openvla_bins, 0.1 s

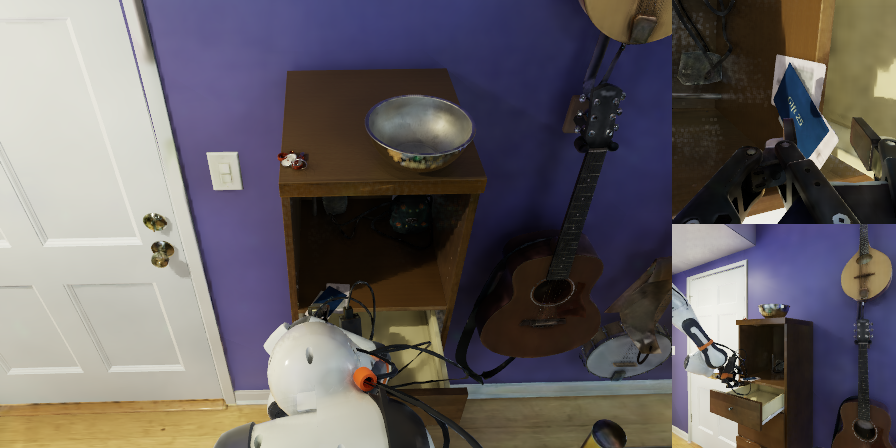R -23 207 1203, 15 -28 95, 10 96 27, 45. Camera 1199, 0 -74 -68

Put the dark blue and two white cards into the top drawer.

128 127 130 128 128 128 132
